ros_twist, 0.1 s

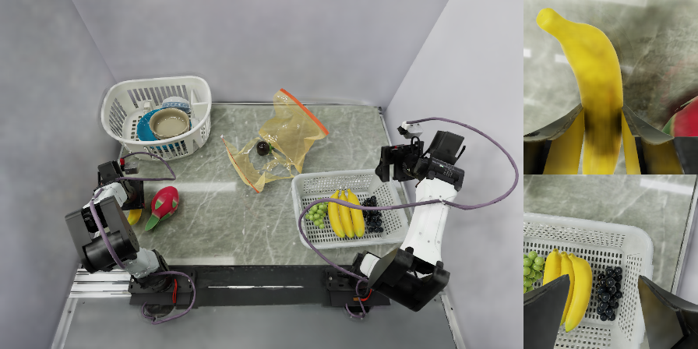R 278 -387 242, 72 15 -67, 19 -98 -1, 69. L 256 442 30, 41 16 -90, 16 -98 -10, 35. Camera -174 12 962, 51 -2 -86, -1 -100 1

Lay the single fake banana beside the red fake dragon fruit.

right_twist: {linear: {x: 0.000, y: 0.000, z: 0.000}, angular: {x: 0.00, y: 0.00, z: 0.00}}
right_gripper: {position: 0.070}
left_twist: {linear: {x: -0.001, y: 0.009, z: -0.003}, angular: {x: 0.00, y: 0.00, z: 0.00}}
left_gripper: {position: 0.052}
